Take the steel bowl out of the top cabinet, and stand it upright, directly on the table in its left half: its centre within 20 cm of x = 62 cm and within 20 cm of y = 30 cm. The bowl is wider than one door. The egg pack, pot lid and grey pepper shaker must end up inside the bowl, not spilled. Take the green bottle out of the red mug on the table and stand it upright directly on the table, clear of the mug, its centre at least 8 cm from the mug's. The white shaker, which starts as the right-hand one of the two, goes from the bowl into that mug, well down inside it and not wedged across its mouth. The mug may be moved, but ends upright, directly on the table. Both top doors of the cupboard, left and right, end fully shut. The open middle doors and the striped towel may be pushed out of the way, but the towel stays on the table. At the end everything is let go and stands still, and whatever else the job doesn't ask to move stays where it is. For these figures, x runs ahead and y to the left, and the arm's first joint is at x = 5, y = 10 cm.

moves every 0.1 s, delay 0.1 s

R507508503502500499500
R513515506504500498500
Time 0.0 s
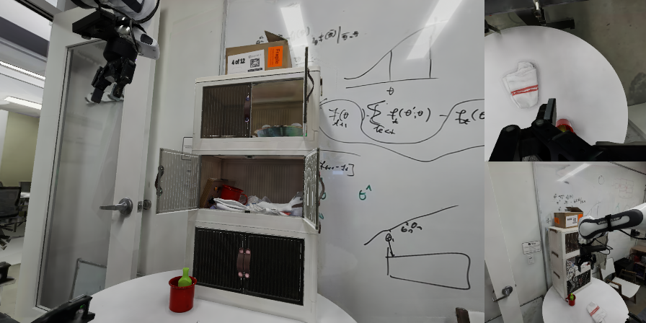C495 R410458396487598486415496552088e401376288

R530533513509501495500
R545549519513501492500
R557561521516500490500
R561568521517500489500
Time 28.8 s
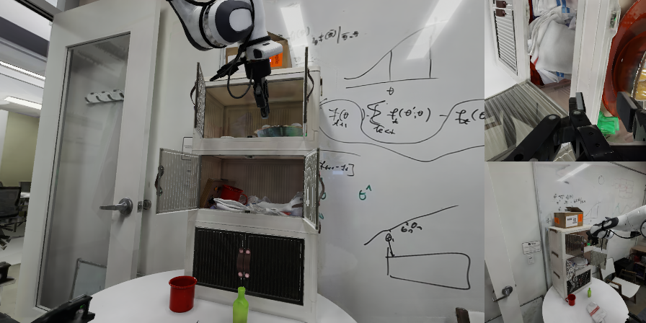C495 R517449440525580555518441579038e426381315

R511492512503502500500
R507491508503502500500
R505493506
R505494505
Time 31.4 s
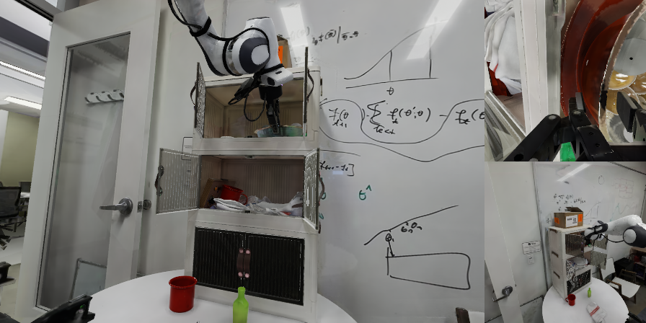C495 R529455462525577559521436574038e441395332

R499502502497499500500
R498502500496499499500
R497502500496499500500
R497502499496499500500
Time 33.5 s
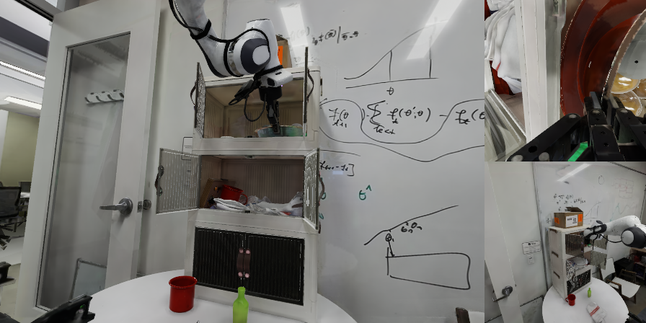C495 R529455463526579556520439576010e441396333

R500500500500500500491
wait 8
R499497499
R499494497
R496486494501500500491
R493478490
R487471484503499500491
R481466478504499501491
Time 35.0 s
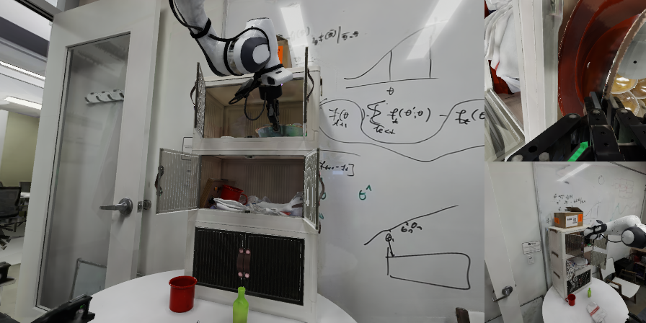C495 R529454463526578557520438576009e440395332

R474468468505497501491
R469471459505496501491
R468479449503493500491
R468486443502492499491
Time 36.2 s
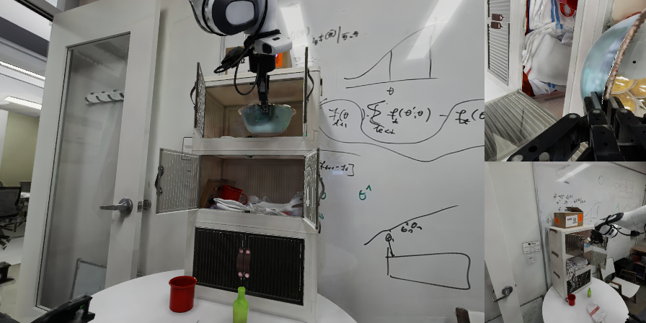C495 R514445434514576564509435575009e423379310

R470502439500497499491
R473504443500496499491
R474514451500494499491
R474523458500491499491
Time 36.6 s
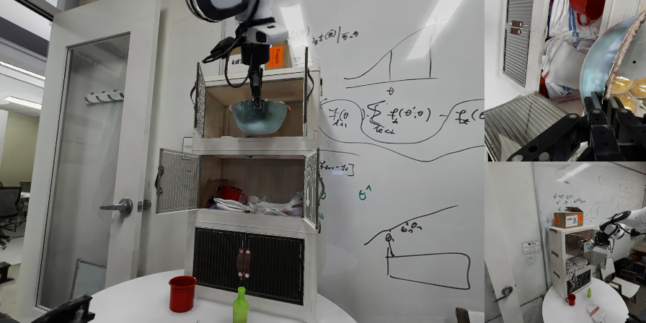C495 R508447420511576563505436576009e415377302

R474530463500489499491
R475535468500488499491
R476536472500488499491
R476536475500487499491
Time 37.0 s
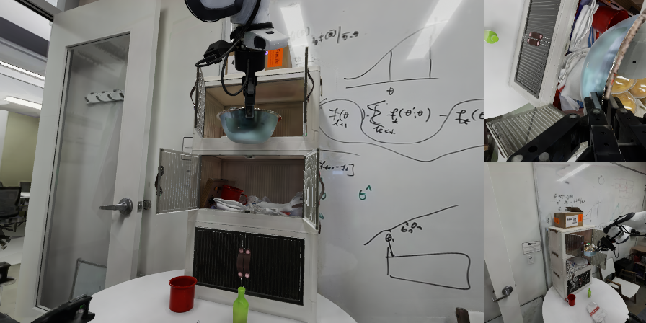C495 R502458412503578563496438578009e412376299

R481524480501491500491
R482525483502493500491
R482528486502494500491
R481535486502493500491
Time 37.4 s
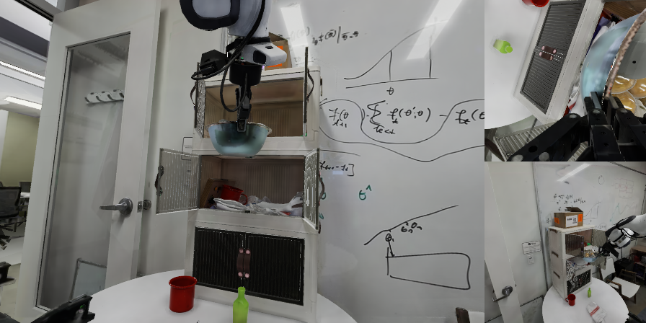C495 R497468407496579562487439578009e412376299

R484530488501495500491
R486532489501496499491
R487534490
R486539490502499499491
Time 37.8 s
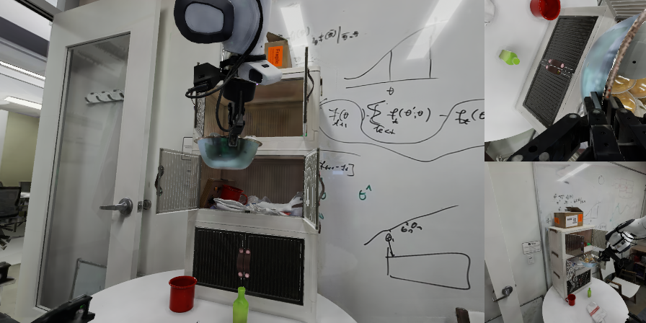C495 R491479405491579561482439577009e414376300

R490533490
R490535489501500498491
R491536489
R489540489501500497491
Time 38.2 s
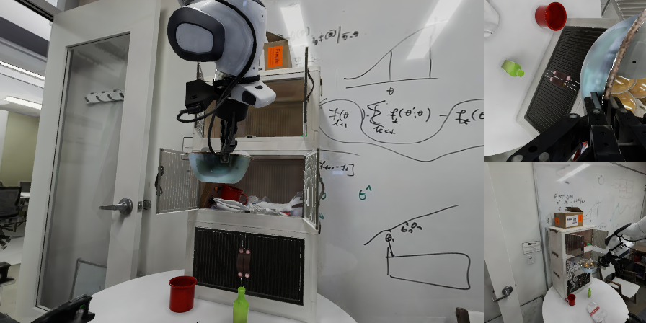C495 R487490404488578561480437575009e417377303

R492534489
R491536489499500497491
R491538489499500497491
R489542488499500497491
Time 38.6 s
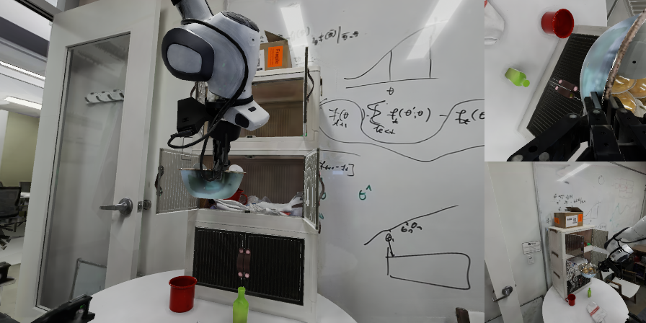C495 R483501403486577562477437574009e421378307

R491535488
R491537487499500497491
R491539488
R489543487499500497491
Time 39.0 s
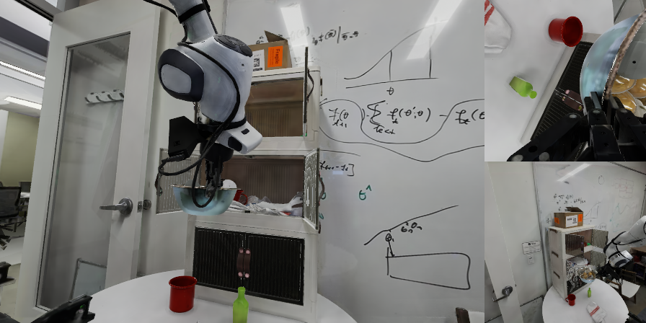C495 R479512401484577562475436573009e425380312

R491536487498500497491
R488538487498499497491
R487539488498499497491
R485542489498499497491
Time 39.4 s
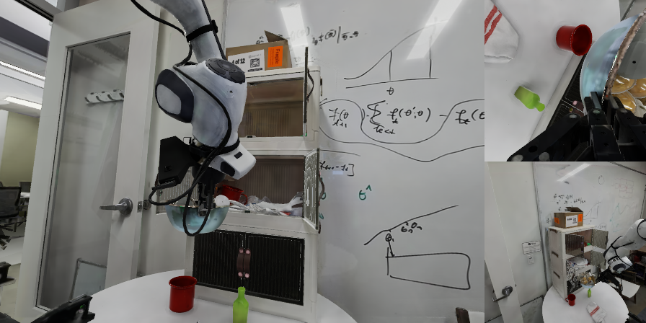C495 R475524400483576562473436572009e431383317

R488534490497500497491
R484534491497499497491
R481533493497498497491
R477536494497498497491
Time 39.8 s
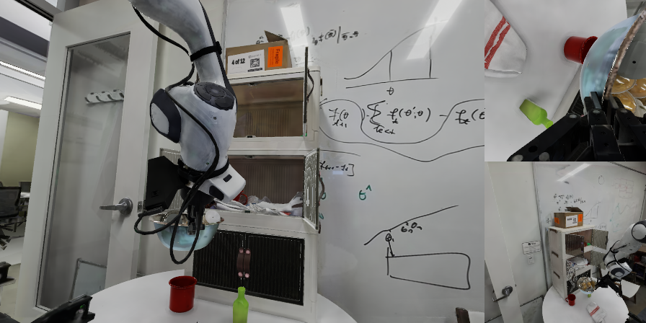C495 R470533398481576562472435571009e435387321

R482530494497498497491
R480531494497498497491
R478532494497498497491
R474534494497497497491
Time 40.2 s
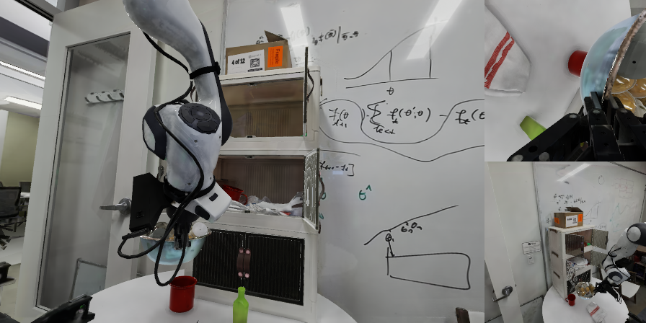C495 R462543399479576561469435569009e438391327

R478529494497498497491
R476531494497497498491
R475532494497497498491
R472535494497497498491
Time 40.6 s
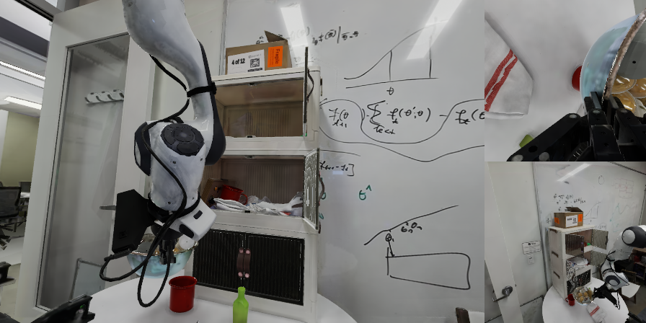C495 R454552399477576560466436568009e441396333

R477529494498497498491
R475530494498497498491
R474531494498497498491
R471534494498496498491
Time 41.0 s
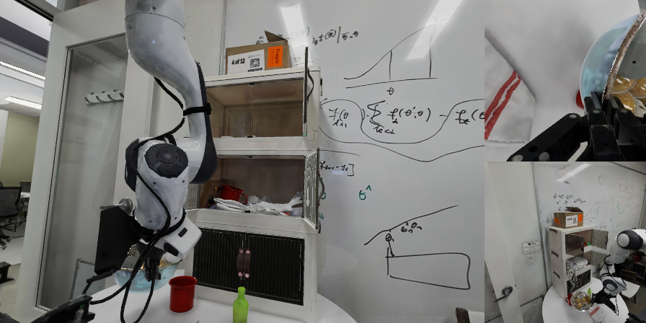C495 R445561399475577559463436567009e443402339

R476529494498497498491
R475530494498496498491
R474532494498496498491
R471534493498496498491
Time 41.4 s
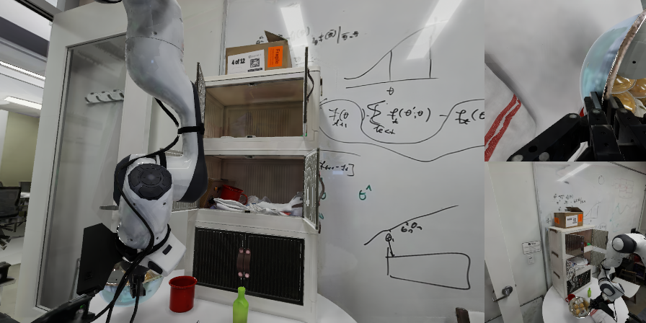C495 R437570399472577558460436565009e443409346

R476529492498497498491
R477531492498497498491
R481531492498497498491
R484530492498497498491
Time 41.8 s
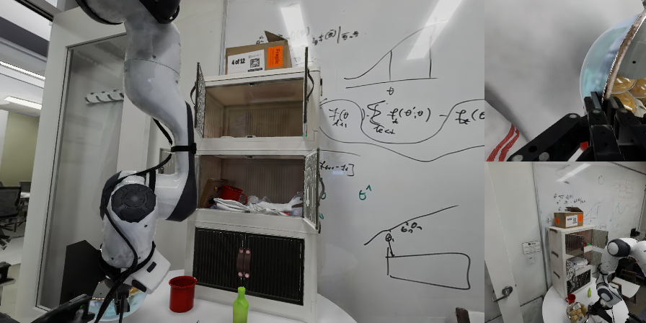C495 R428578400470576557457436564009e443416352

R489525491497498498491
R494523490497499497491
R499520490498500497491
R502517490498500497491
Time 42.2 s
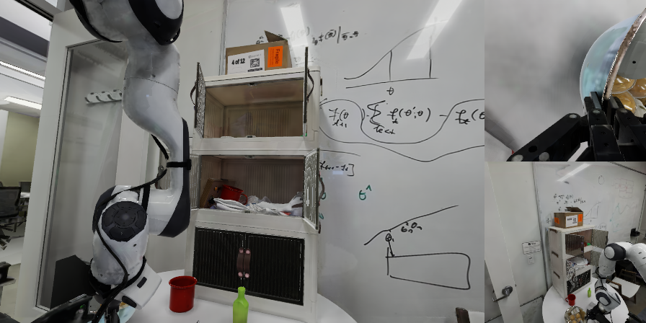C495 R423586400468576556456435563009e443423356

R504515489498500497491
R504514489497500497491
R504511489497500497491
R503510489497500498491
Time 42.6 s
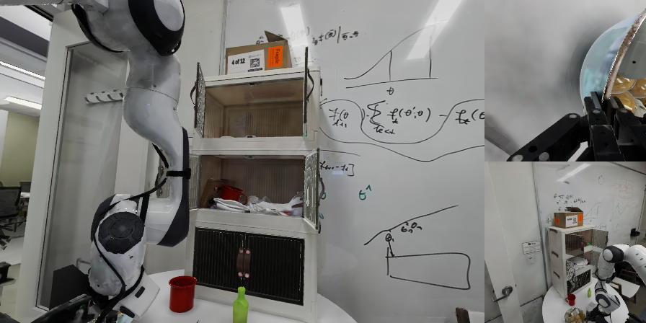C495 R423590400469576557456435563009e443427357

R503509489498499498491
R503509489498500498491
R504507488498499497491
R503505488497499497491
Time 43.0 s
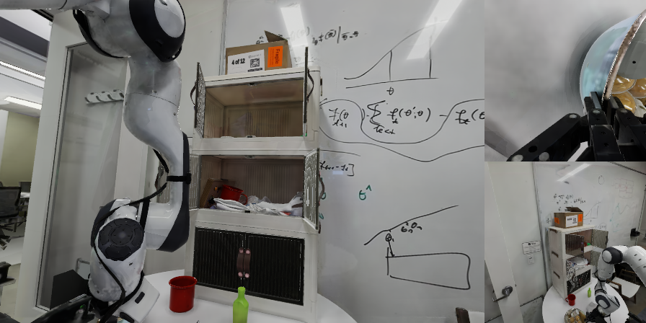C495 R423592401469576557456435562009e444429358

R503503488497499497491
R503502488497500497491
R503502487497500498491
R503502487497500498491
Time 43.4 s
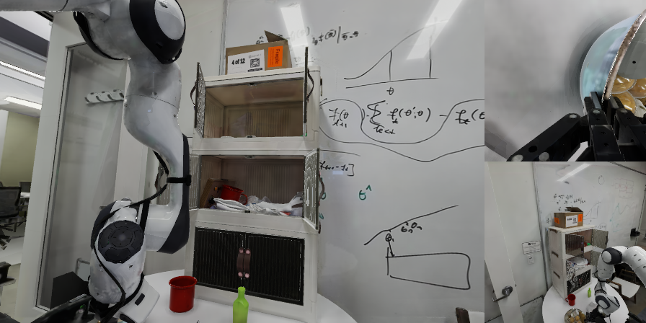C495 R423593401469576557456435562009e444430359

R503502486497500498491
R503502487496500498491
R503502487496500498491
R503502487496500498491
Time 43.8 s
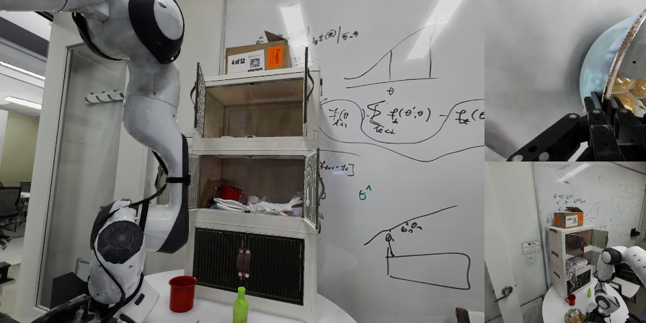C495 R423593401469576557456435562009e443430359

R503502487496500498491
R503501487497500499491
R502501488497500499491
R502501490
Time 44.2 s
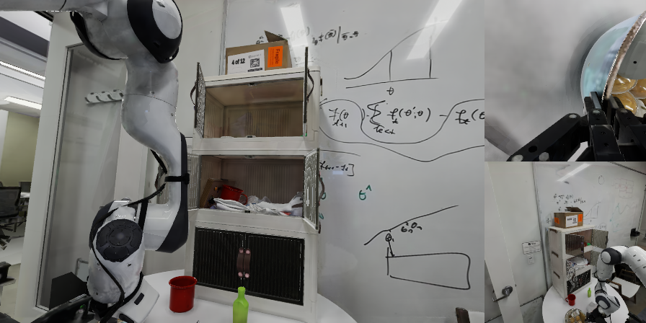C495 R424593400470577556455436563009e442429359

R500501494
R499501497
hold
hold
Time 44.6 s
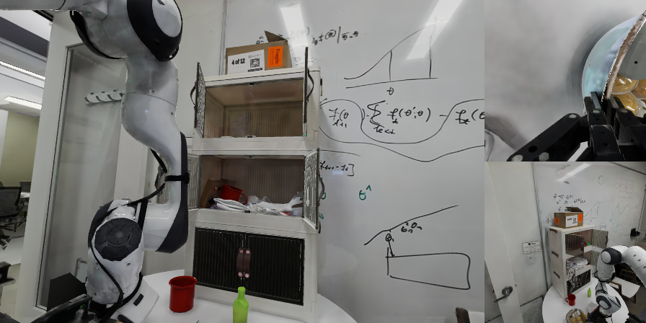C495 R424593398470578555455437564009e442429359

hold
hold
hold
hold
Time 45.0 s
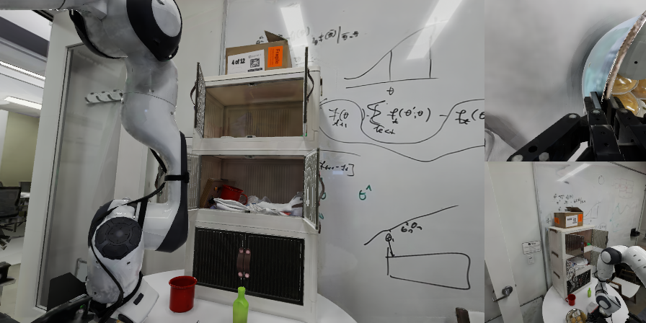C495 R424593398470578555455438564009e441429359

R499501500500500500528
R499501500500500500528
R499501501500500500527
R499499505502500501517
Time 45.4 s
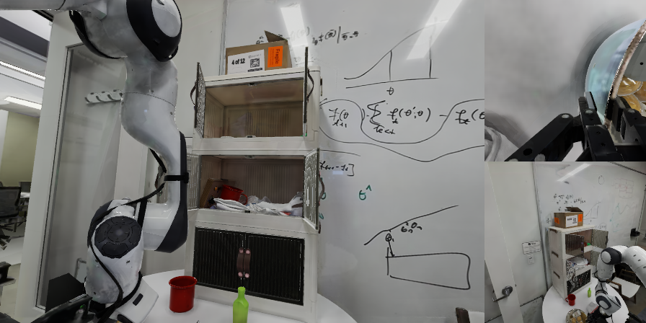C495 R424594396471579553454439565024e441429359

R500494505503500501508
R502490504
R506481498
R509473492
R512465491501503502500
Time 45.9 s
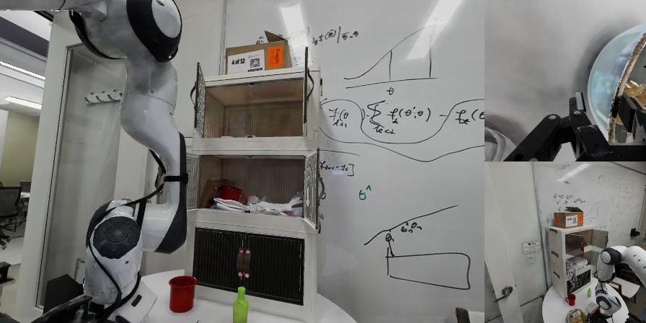C495 R424594395471580553454440565037e441428359

R515460493500506504500
R515460504496513509500
R514462513492519513500
R511466522489524516500
